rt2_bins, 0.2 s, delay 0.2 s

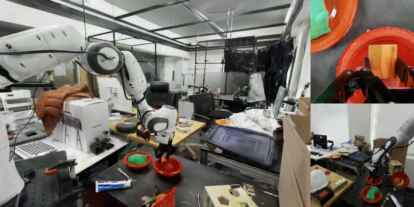R 675 75 68, 2 19 -98, 98 -21 -2, 43. Camera 168 -564 577, 56 80 -20, 82 -57 0

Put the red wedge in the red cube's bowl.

0 128 128 128 128 128 128 245
